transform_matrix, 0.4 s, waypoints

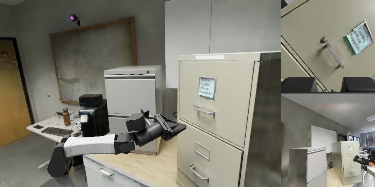R 322 -383 481, 83 -52 22, -44 -35 83, 9. Camera -272 -566 779, 82 53 -23, 53 -84 -5
matrix: 0.354 -0.436 0.827 0.322 0.781 -0.348 -0.518 -0.383 0.514 0.830 0.217 0.481; gripper: 0.009

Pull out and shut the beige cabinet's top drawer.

matrix: 0.334 -0.456 0.825 0.321 0.808 -0.312 -0.500 -0.375 0.485 0.833 0.265 0.509; gripper: 0.011
